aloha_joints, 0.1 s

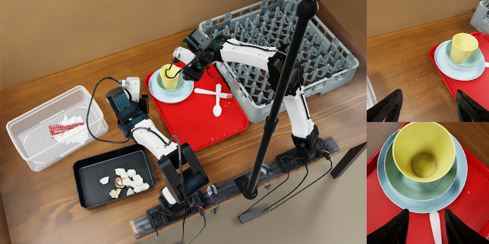R joints 29 120 100 -42 -2 -14, 445 10 128, 37 27 -89, 67 -74 6, 36. L joints 14 73 46 -11 31 22, 372 244 210, 78 -36 -51, -41 -91 1, 59. Camera -374 388 1282, 47 -20 -86, -41 -91 0
[0.246, 1.271, 0.809, -0.195, 0.543, 0.388, 0.61, 0.502, 2.093, 1.747, -0.735, -0.029, -0.247, 0.38]

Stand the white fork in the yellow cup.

[0.246, 1.271, 0.809, -0.195, 0.543, 0.388, 0.62, 0.409, 2.085, 1.641, -0.832, -0.102, -0.453, 0.40]
